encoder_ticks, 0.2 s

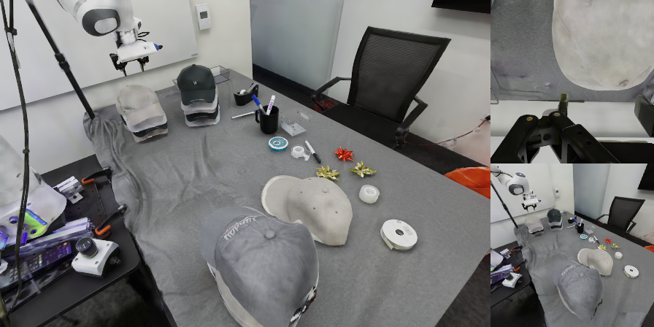R joints 14 12 24 -126 31 148 -80, 455 411 244, -1 44 -90, -100 1 1, 70. Camera 265 -715 617, 40 63 -67, 81 -58 -6
2205,2183,2323,616,2406,3735,1142,70

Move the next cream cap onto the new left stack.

2231,2193,2349,558,2426,3809,1114,69
